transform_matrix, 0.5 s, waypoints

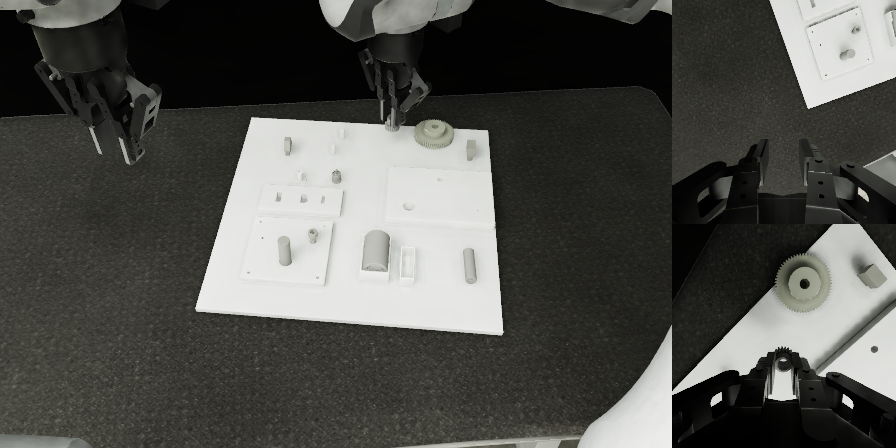R 663 -125 80, 0 -2 -100, -83 -56 1, 14. L 420 200 257, 0 0 -100, -51 -86 0, 27. Camera -124 14 706, 67 -4 -74, -8 -100 -1
right matrix: 0.561 -0.828 -0.003 0.663 -0.828 -0.561 -0.018 -0.125 0.013 0.013 -1.000 0.080; gripper: 0.014
left matrix: 0.859 -0.511 0.004 0.420 -0.511 -0.859 0.000 0.200 0.003 -0.002 -1.000 0.257; gripper: 0.027

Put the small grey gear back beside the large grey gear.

right matrix: 0.575 -0.818 -0.006 0.649 -0.818 -0.575 0.001 -0.137 -0.004 0.004 -1.000 0.055; gripper: 0.000
left matrix: 0.859 -0.512 0.005 0.420 -0.512 -0.859 0.000 0.200 0.005 -0.002 -1.000 0.257
